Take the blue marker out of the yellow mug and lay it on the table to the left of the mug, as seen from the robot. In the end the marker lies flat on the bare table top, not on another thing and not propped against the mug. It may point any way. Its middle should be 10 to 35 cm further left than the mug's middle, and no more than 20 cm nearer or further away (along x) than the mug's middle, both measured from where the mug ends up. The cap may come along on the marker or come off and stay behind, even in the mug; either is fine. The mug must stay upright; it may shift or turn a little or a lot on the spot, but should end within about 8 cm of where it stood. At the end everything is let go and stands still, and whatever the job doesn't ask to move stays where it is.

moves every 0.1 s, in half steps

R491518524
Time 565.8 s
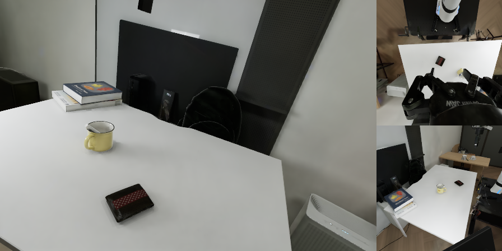C526 R474501330492600498409494541088e416440230

R482534545
R477540553
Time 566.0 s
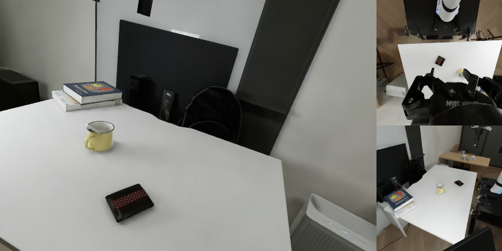C526 R473503332493600498409494540088e416440231

R471550567498504502492
R468554575498506502492
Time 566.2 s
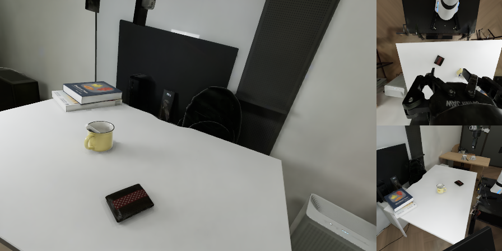C526 R471507336493600497409495540083e418439234

R468556581498508504494
R475544563498508502500
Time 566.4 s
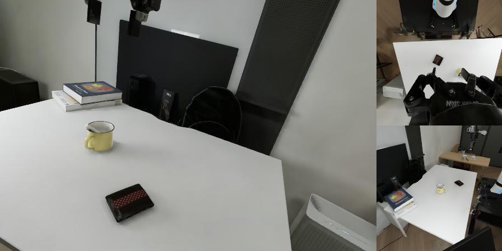C526 R469511341492600495409495541080e419438238

R475544565498508504500
R475542569498510504500
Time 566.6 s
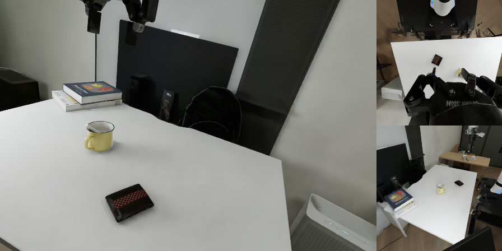C526 R467515345492599494410495542080e420437241

R470546579496510504500
R477534567496510504500
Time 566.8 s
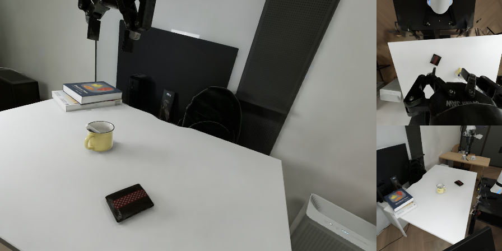C526 R465518349491599493410495544080e422436245

R477536571496510504491
R476538577496510504491
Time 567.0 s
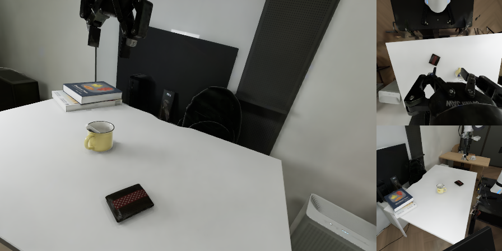C526 R463521353491599491411496545074e423436250

R472544585496510504494
R479534571496510504500
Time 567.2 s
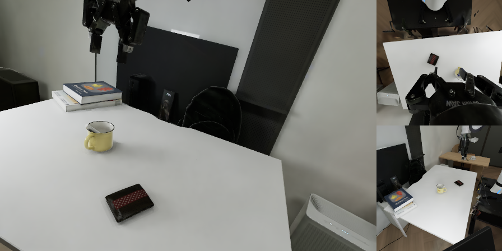C526 R462524356490599490411496546071e424436253

R476538573496510504500
R476540577496510504500
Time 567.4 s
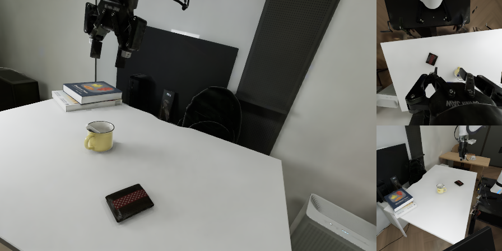C526 R460528362489599488412496548071e426436259

R472546585496512506500
R477536569496510504500
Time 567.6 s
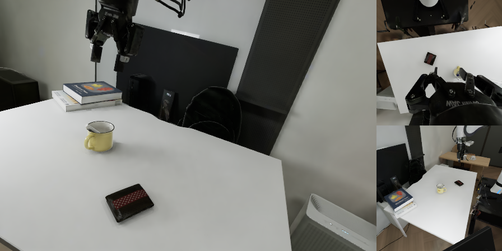C526 R458530365489599488413496549071e427436263

R476540573496510504491
R474544577496510504491
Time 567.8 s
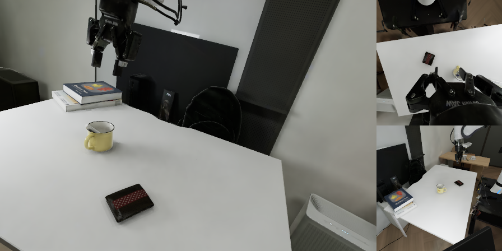C526 R457534369488598486414497550069e429437268

R470548585494512506494
R477538569496510504500
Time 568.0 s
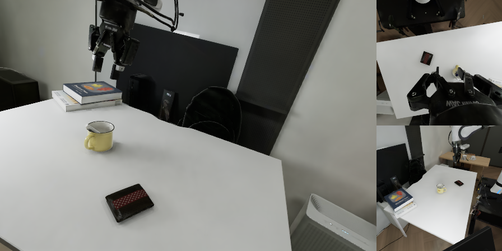C526 R455537373487598485415497552062e430438273

R476542573496510504496
R474546577496510504500
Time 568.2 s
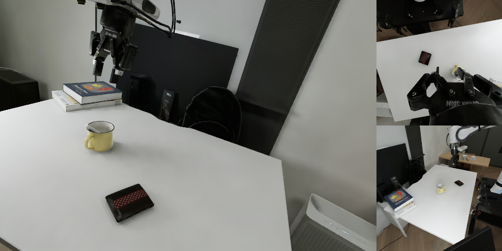C526 R453542378486598483416498553060e432440280

R470550583494512506500
R475540569496510504500
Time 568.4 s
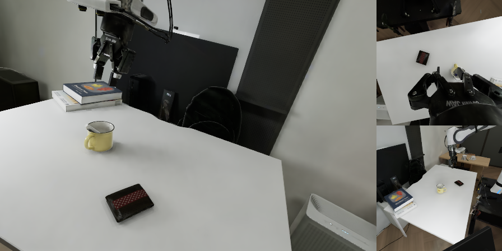C526 R452544382486597482416498555058e433441283

R476544573496510504500
R474548575496510506500
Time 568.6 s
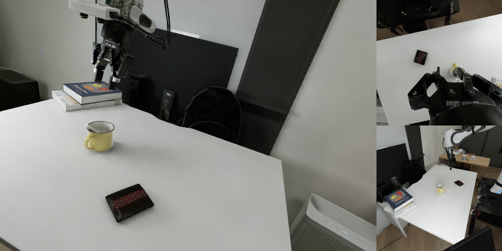C526 R450548386485597480417498556058e434443288

R472552583494512506500
R477542569496510504500
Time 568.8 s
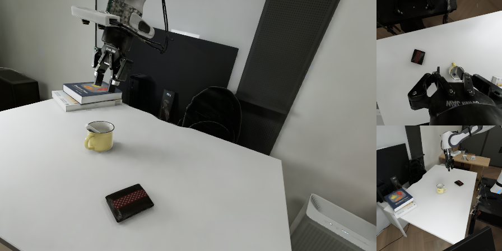C526 R448553391483596479418499557058e435446295

R475548571494510504500
R472550573494510506500
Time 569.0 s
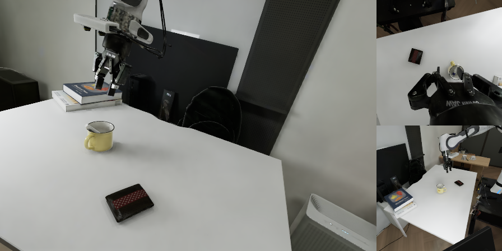C526 R446557395483596478419499558058e436449300

R470554579494512506500
R475542563494510506500
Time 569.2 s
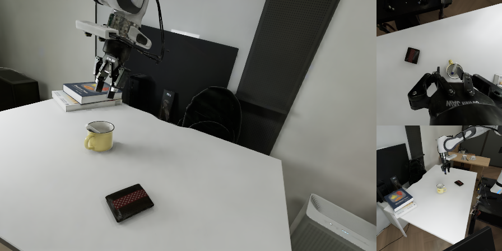C526 R445561400482596477420499560058e437453304

R475546563494510504500
R473550563494510504500
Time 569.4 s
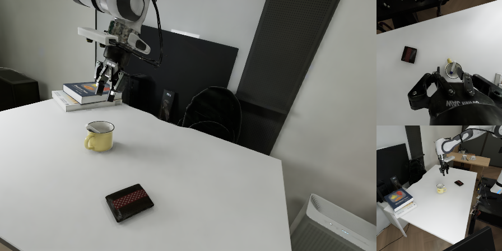C526 R443565403481595477421499561058e437457309

R471552565492510506500
R475542555494508506500
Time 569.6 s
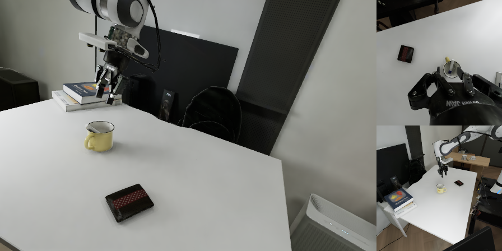C526 R442569407481595476422500562058e437460313

R478540551494506506500
R482532543494506504500
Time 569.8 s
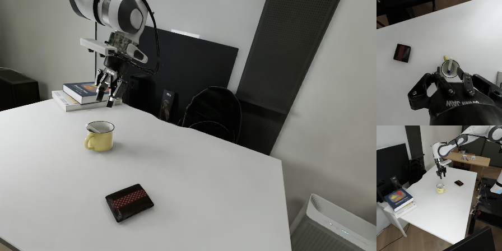C526 R441573410480595475422500562058e438464316

R482526539496506504500
R482522533496506504500
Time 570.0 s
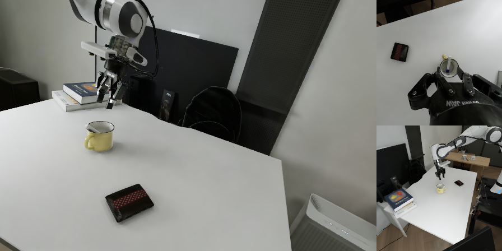C526 R440576413480595475422500563058e438467319

R485516527496504504500
R485512523496504502500
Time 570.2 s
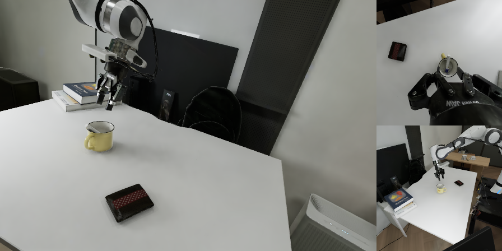C526 R439578415479595475422500563058e438469321

R487508519496504502500
R487508517496504502500
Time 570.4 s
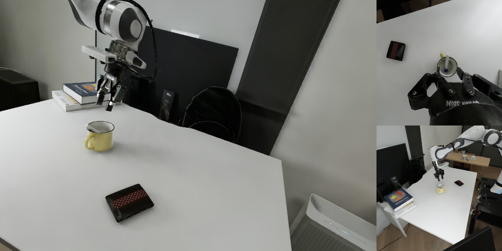C526 R439579416479595475422500563058e438471322

R487508515496504502500
R489508516496504502500
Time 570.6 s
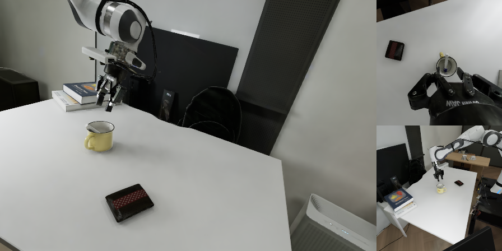C526 R438580417479594475422500563058e438472323

R491504512496504502500
R494500508496504502500
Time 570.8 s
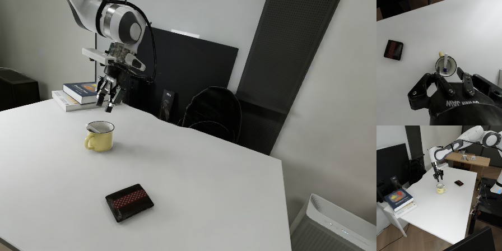C526 R438581417479594475422500563058e438473323

R494496506
R494492504
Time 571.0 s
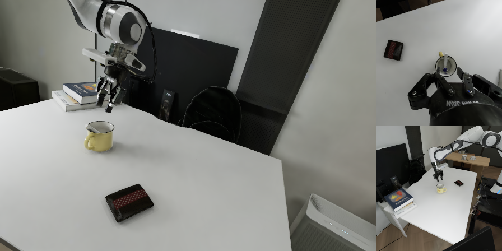C526 R438581418479594474423500563058e438474324

R494492504
R494496502
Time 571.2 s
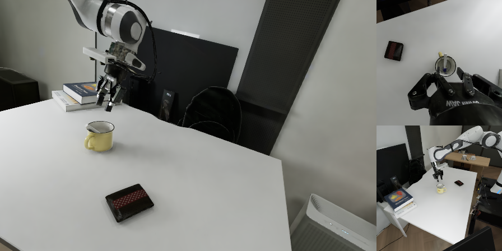C526 R438580418479594474423501564058e438474324

R496498500
hold
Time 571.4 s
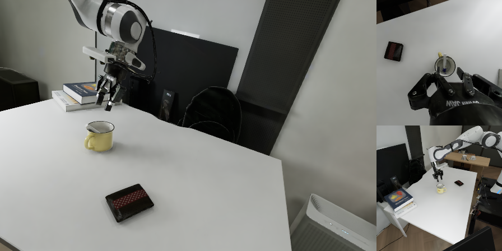C526 R437580418478594473423500564058e438475324

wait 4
R491518484502498500500
R480534467502494500500
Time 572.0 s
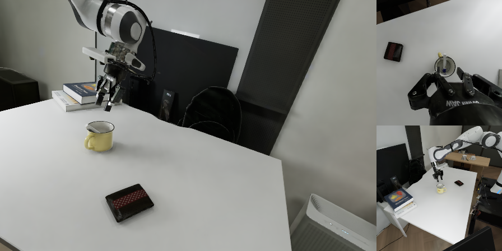C526 R437581418478594473423501564058e438475324

R470554453502490500500
R465564446502486500500
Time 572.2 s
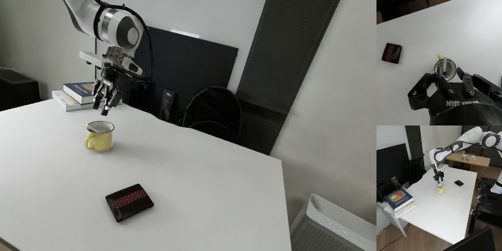C526 R434585415478593471423501563058e437475324

R472560451504488500500
R484550461506490498500
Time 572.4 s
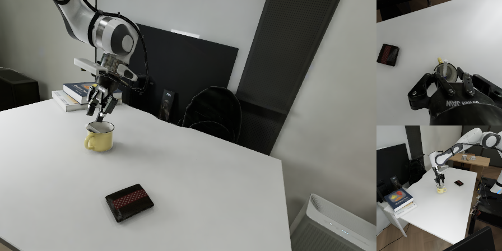C526 R431590412478593470422501562058e436475324

R493538472506492498500
R499528478506492498500
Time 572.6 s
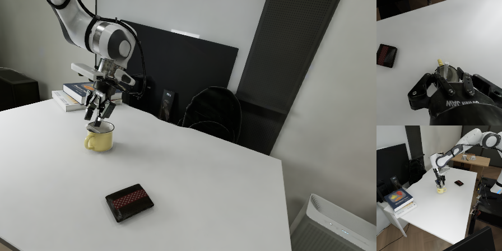C526 R431594410478593470421502562058e436475325

R503516484506494498488
R502508490508494498488
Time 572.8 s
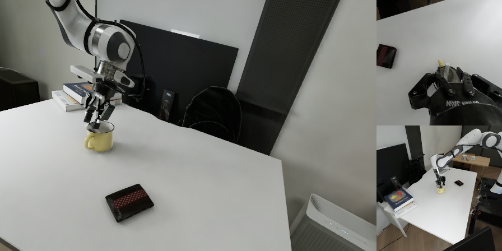C526 R430595410478593470421502562050e436475325

R504504492508494498484
R504500494506494498492
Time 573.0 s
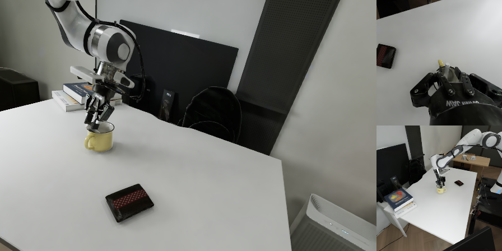C526 R430596410478593470421501562042e436475325

R502500492506494500485
R502498492506494500492
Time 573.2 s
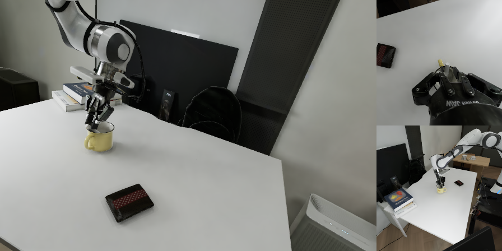C526 R430596410479593471421501561033e436475324

R502498492506494500464
R502496490504496500469
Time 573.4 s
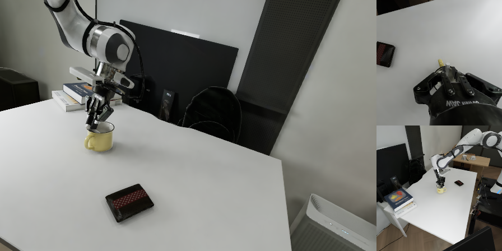C526 R431596410479594472420500560023e436474324

R502496492502498500472
R502498494500498500482
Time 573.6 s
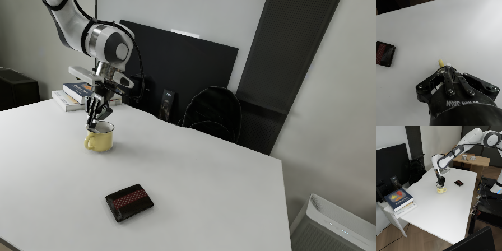C526 R430595409479594473420500560014e436473323

R502500498500500500486
R502502500500500500486
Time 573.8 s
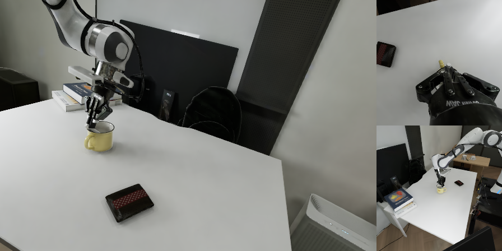C526 R431595409479594473420499559014e436472323

R502504502500500500486
hold
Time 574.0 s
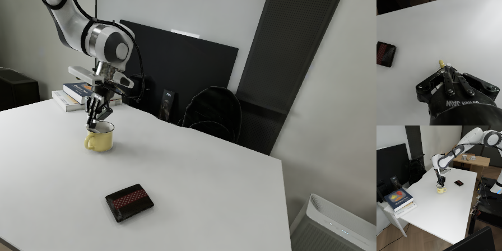C526 R431595408479594473420499559014e436472323

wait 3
R498488500
R494474496
R492446492
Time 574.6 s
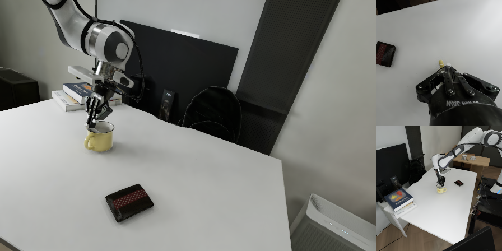C526 R430594409479594473419499559014e436472322

R491420484
R491394478
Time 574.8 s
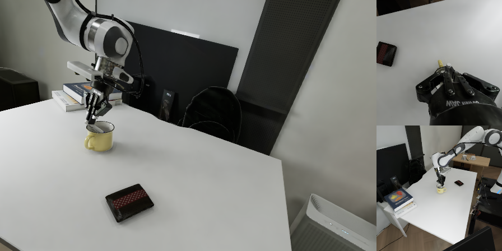C526 R430590409479594474419498559014e435469321

R491378476
R493384476
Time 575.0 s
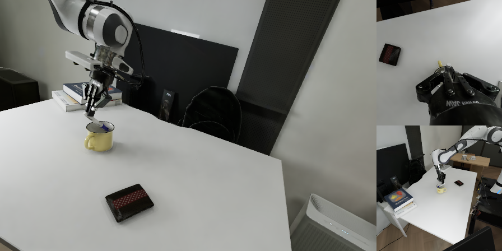C526 R429582409480594474419498558014e435466318

R495398478494504500490
R495434478494504500490
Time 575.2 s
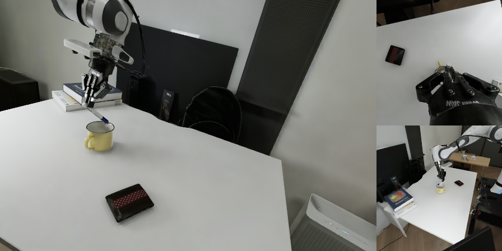C526 R429574408480595475418498557014e434462315

R495464482494506500490
R495486484494506500490
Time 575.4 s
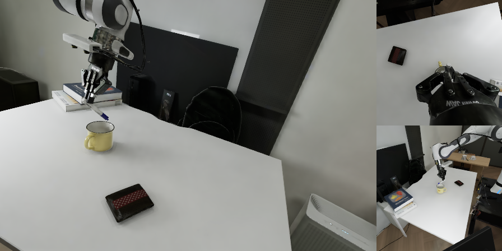C526 R429572408480595475418498557014e434461314

R495496486494506500490
R495496488494506500490
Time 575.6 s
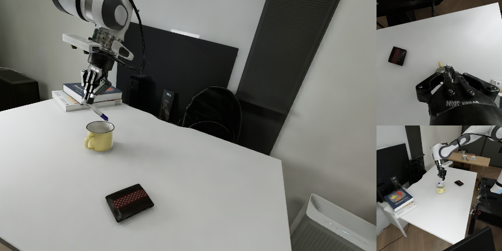C526 R429572407480595474418498558014e434461314

R496494490494506500490
R496492492496504500490
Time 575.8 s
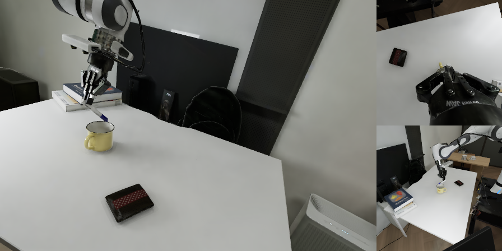C526 R429572406480594473419499559014e434461314

R496492496
R498492500
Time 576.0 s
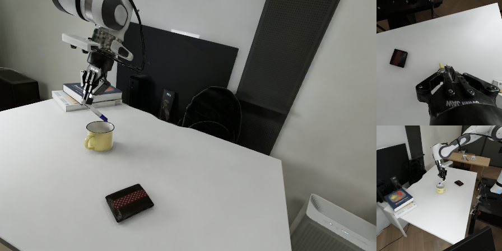C526 R429572406480594473419500559014e434461314

R498494500
hold
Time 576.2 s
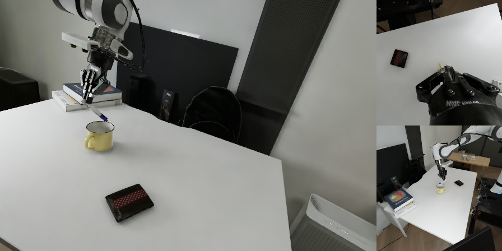C526 R429571406480594473419500559014e434461314

hold
hold
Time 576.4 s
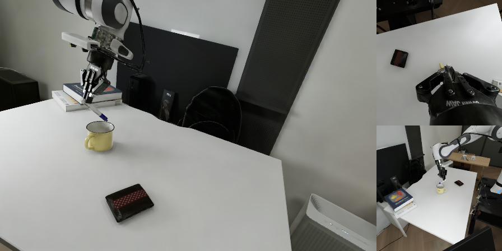C526 R429571406480594473419500559014e434461314

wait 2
R473508511504496500490
R451516520508492498490
